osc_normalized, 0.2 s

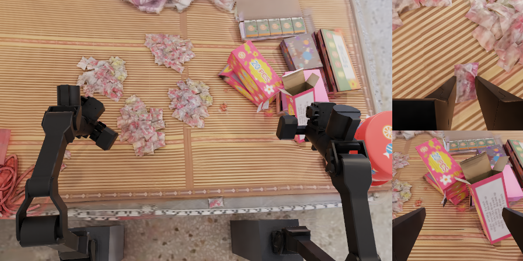R 350 -307 254, 73 1 -69, 1 -100 -1, 86. L 376 285 61, 27 -21 -94, -56 -83 2, 19. Camera 83 90 1012, 28 -12 -95, -3 -99 12

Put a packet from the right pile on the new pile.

[0.000, 0.000, 0.000, 0.000, 0.000, 0.000, -1.00, -0.103, 0.298, -0.011, -0.002, -0.004, 0.195, 0.66]
